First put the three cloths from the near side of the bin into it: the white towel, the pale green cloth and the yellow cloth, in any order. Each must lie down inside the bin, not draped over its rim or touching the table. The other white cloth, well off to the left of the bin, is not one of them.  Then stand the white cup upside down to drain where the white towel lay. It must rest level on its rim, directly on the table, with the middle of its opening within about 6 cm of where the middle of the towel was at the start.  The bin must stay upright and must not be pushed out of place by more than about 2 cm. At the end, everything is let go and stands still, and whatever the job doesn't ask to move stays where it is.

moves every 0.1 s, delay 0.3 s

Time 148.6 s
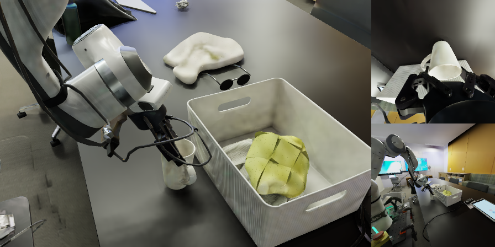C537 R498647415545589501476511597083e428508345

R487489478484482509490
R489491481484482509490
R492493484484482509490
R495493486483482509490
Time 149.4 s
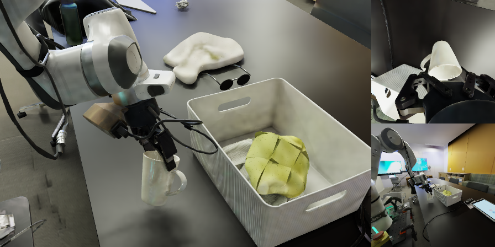C537 R489645403526595482439531573083e429504339

R505505496484483509490
R506507497484483510490
R507508498483483510490
R508509499483484509490
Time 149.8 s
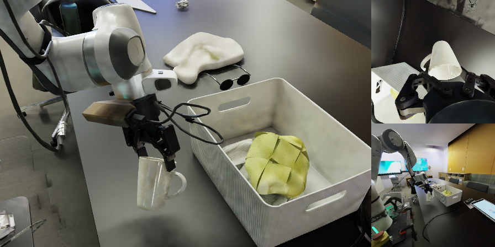C537 R488645399521593470423534554083e430506340

R508509499483484509490
R508510500483484509490
R509510500483483509490
R510509500483483508490
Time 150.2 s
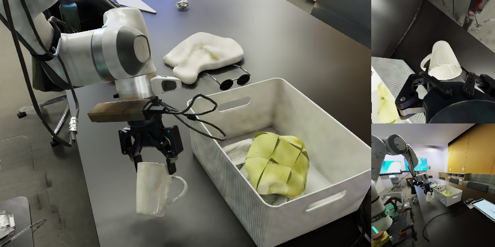C537 R487647396516589457411532533083e433510344

R510509500483482507490
R511509501482482506490
R511510501482482506490
R512512501482482506490
